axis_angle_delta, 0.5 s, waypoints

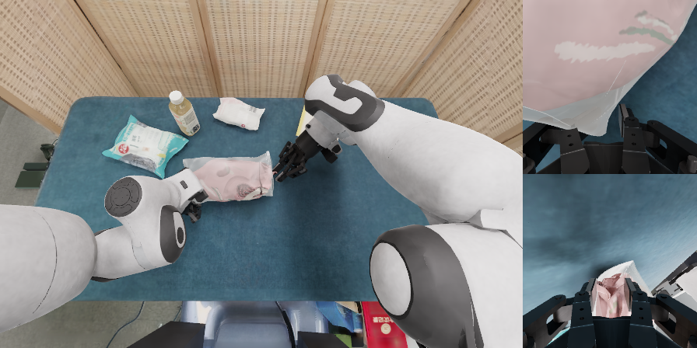R 568 -56 58, -49 59 -64, -87 -26 43, 32. L 461 201 35, 23 -9 -97, -75 -65 -12, 24. Camera 287 -8 754, 37 1 -93, 7 -100 1

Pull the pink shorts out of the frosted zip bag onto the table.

right position: 0.0 0.0 0.0; rotation: 0.16 -0.56 0.82 0.2; gripper: 3.1
left rotation: 0.10 -0.87 -0.48 0.1; gripper: 0.5
